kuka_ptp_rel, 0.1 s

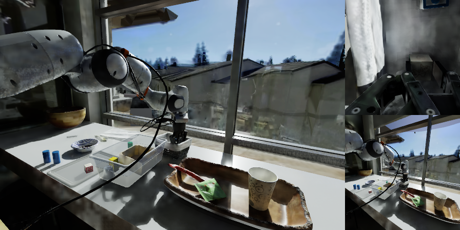R joints 2 67 -12 -54 12 121 89, 780 -55 38, 0 0 -100, 99 -15 0, 37. Camera -13 -469 435, 84 49 -22, 50 -86 2

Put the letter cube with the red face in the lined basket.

GRIP(36.3)
